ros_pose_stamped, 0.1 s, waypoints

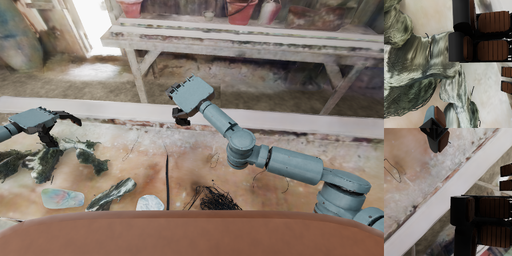R 528 21 210, 18 -17 -97, -97 -20 -14, 109, tips -77 -55 120, -109 -178 111, -84 -189 108, -14 -82 62, 5 -92 53. L 512 534 77, -23 2 -97, 97 -6 -23, 116, tips -79 57 118, -105 187 105, -80 199 102, -12 82 61, 8 92 53. Base. Head 0 50. Camera 59 -1 678, 64 0 -77, 0 -100 0
right_pose: {position: {x: 0.5284, y: 0.0213, z: 0.2099}, orientation: {x: 0.766, y: -0.631, z: 0.122, w: 0.008}}
right_gripper: {position: 0.1087}
right_thumb: {thumb_x: -0.0767, thumb_y: -0.0548, thumb_z: 0.1198}
right_index: {index_x: -0.1088, index_y: -0.1780, index_z: 0.1112}
right_middle: {middle_x: -0.0836, middle_y: -0.1892, middle_z: 0.1081}
right_ring: {ring_x: -0.0142, ring_y: -0.0818, ring_z: 0.0619}
right_little: {little_x: 0.0055, little_y: -0.0919, little_z: 0.0529}
left_pose: {position: {x: 0.5121, y: 0.5336, z: 0.0768}, orientation: {x: -0.723, y: -0.681, z: 0.074, w: 0.086}}
left_gripper: {position: 0.1162}
left_thumb: {thumb_x: -0.0788, thumb_y: 0.0571, thumb_z: 0.1177}
left_index: {index_x: -0.1052, index_y: 0.1872, index_z: 0.1053}
left_middle: {middle_x: -0.0801, middle_y: 0.1986, middle_z: 0.1020}
left_ring: {ring_x: -0.0121, ring_y: 0.0825, ring_z: 0.0612}
left_little: {little_x: 0.0082, little_y: 0.0918, little_z: 0.0529}
base: {forward: 0.0000, left: 0.0000, turn_left: 0.000}
head: {pan: 0.000, tilt: 0.871}

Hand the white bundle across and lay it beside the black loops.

right_pose: {position: {x: 0.5283, y: 0.0208, z: 0.2108}, orientation: {x: 0.766, y: -0.630, z: 0.123, w: 0.008}}
right_gripper: {position: 0.1086}
right_thumb: {thumb_x: -0.0762, thumb_y: -0.0536, thumb_z: 0.1202}
right_index: {index_x: -0.1082, index_y: -0.1771, index_z: 0.1116}
right_middle: {middle_x: -0.0831, middle_y: -0.1882, middle_z: 0.1085}
right_ring: {ring_x: -0.0142, ring_y: -0.0817, ring_z: 0.0616}
right_little: {little_x: 0.0055, little_y: -0.0919, little_z: 0.0528}
left_pose: {position: {x: 0.5041, y: 0.5317, z: 0.0468}, orientation: {x: -0.718, y: -0.686, z: 0.082, w: 0.086}}
left_gripper: {position: 0.1159}
left_thumb: {thumb_x: -0.0790, thumb_y: 0.0565, thumb_z: 0.1179}
left_index: {index_x: -0.1052, index_y: 0.1871, index_z: 0.1053}
left_middle: {middle_x: -0.0800, middle_y: 0.1985, middle_z: 0.1021}
left_ring: {ring_x: -0.0121, ring_y: 0.0824, ring_z: 0.0610}
left_little: {little_x: 0.0082, little_y: 0.0917, little_z: 0.0528}
base: {forward: -0.0003, left: 0.0002, turn_left: 0.000}
head: {pan: 0.000, tilt: 0.868}
